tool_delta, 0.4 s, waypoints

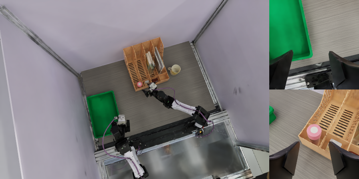R 98 1356 300, -73 25 63, 65 0 76, 63. L -93 1284 4, -4 72 70, 100 1 5, 75. Camera 1534, 0 98 20, 100 0 0

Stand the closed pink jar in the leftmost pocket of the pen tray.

R502499469498498500501 L501500501499500499499
